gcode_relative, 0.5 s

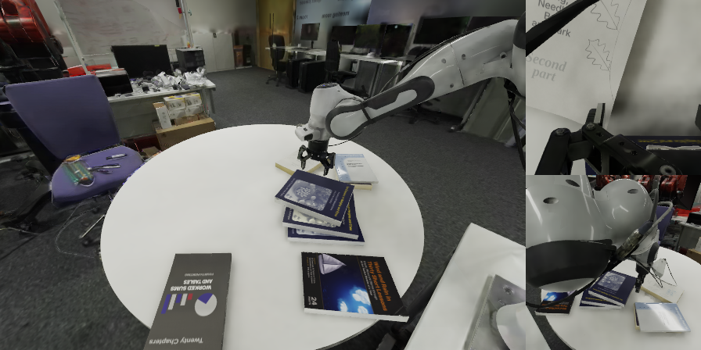R 648 -140 45, 1 0 -100, -95 -33 -1, 87. Camera 228 464 562, 63 -50 -60, -64 -77 -3

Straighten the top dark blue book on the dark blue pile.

G91 G1 X-4.6 Y33.4 Z1.0 A0.1 B0.1 C5.1 S87.2
